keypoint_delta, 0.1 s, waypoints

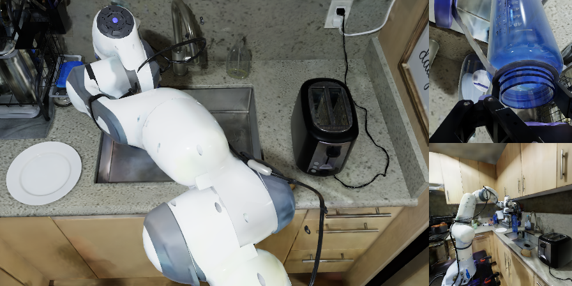R -267 792 770, -25 85 47, -88 0 -47, 60. Camera 1096, 0 83 56, 100 0 0

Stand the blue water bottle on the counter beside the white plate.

R417497513463499483534498522
